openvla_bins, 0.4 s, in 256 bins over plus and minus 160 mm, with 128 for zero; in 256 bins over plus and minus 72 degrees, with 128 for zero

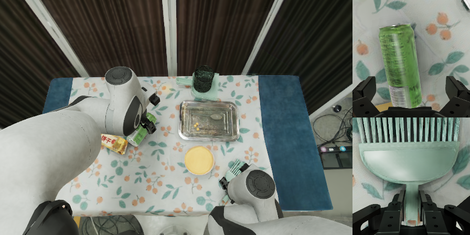R 204 288 839, 1 39 92, 70 65 -28, 16. L -133 27 870, 4 41 91, 75 58 -30, 85. Camera 911, -1 -39 -92

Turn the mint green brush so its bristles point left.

162 117 124 128 106 77 0 119 131 127 127 125 124 255
